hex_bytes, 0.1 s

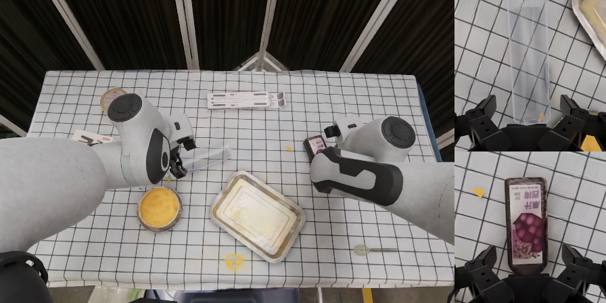R 325 801 291, -4 99 17, 97 0 26, 85. L -131 778 291, 17 98 5, 34 -1 -94, 85. Camera 858, 1 93 38, 100 -1 0

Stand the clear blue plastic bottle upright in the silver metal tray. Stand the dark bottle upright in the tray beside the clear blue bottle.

8017FC8567FF8037F800281080B8238088047C7003
